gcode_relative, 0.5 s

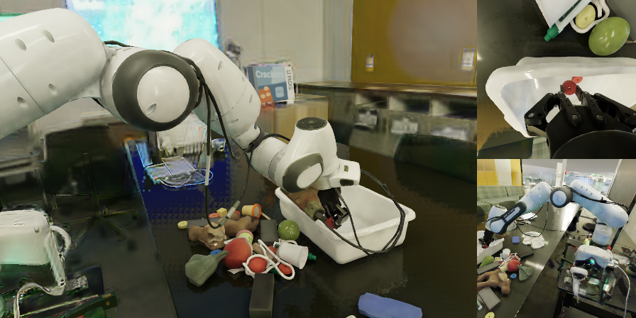R 810 216 74, 37 20 -91, -5 98 20, 34. Camera 268 -431 528, 36 89 -30, 92 -39 -7

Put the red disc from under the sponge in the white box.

G91 G1 X7.8 Y5.1 Z-18.9 A-0.2 B-0.1 C0.2 S0.0
